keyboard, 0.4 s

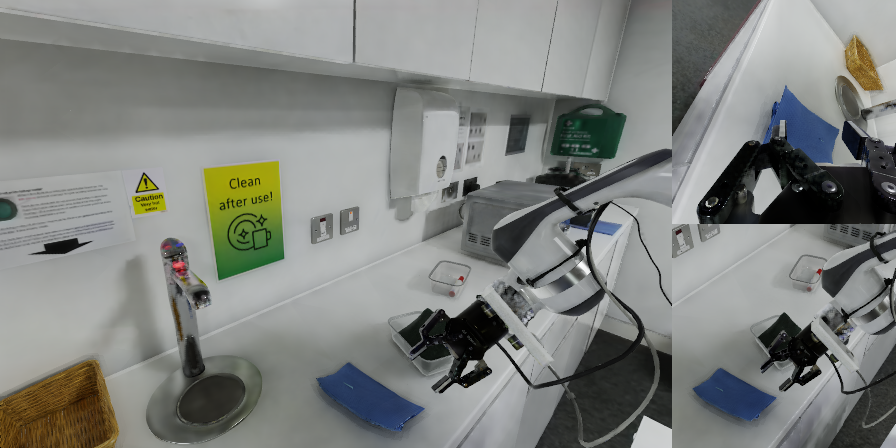R 158 432 469, -80 53 -28, -60 -67 44, 61. Camera 537, 0 31 95, 100 0 0

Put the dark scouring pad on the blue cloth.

> d26 r21 w41 i9 q5 l3 x1
